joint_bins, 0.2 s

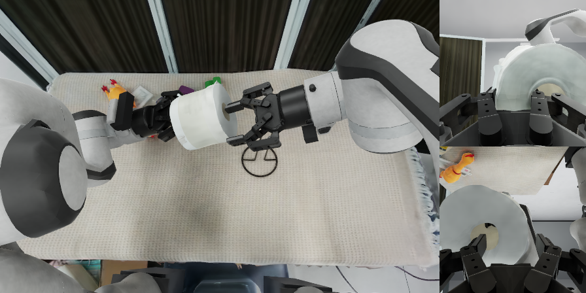R joints 2 -22 4 -142 69 101 16, 383 4 398, -10 90 -43, -99 -11 0, 67. L joints -9 16 26 -141 -95 57 107, 446 105 351, 9 -90 42, -99 -10 0, 32. Camera 123 5 866, 40 4 -91, 7 -100 -2

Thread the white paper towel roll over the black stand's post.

134 131 135 126 137 138 127 201 128 128 128 128 128 128 128 1
